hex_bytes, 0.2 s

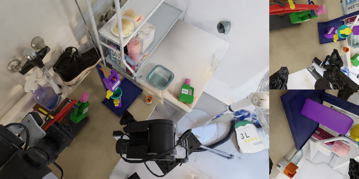R -22 827 204, -26 43 87, -43 -85 29, 93. L -218 536 82, -1 86 51, 69 -36 62, 55. Camera 987, 0 92 39, 100 0 0

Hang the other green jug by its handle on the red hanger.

6E677380E8CF76A85D000800800800800800800676
